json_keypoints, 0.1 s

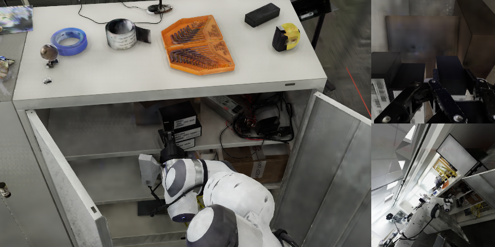R 811 368 -185, 87 50 -1, 1 1 100, 43. Camera -28 6 855, 63 22 -75, 34 -94 0
{"arm": {"points": [706.7, 308.2, -183.2, 810.5, 367.7, -216.1, 811.0, 368.3, -153.0]}}

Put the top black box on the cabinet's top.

{"arm": {"points": [718.1, 270.4, -178.8, 821.6, 331.0, -191.1, 821.7, 331.1, -167.9]}}
